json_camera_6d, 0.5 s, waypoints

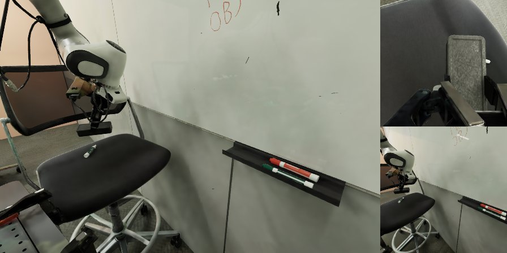R -406 -2 707, -46 77 44, -28 -60 75, 46. Camera 306, -1 -93 -38
{"arm": {"position": [-0.406, -0.002, 0.707], "rotation": [-0.839, -0.224, -0.495, -0.284, -0.597, 0.751], "gripper": 0.046}}

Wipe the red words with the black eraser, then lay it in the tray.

{"arm": {"position": [-0.324, -0.111, 0.624], "rotation": [-0.884, -0.191, -0.428, -0.094, -0.822, 0.561], "gripper": 0.006}}
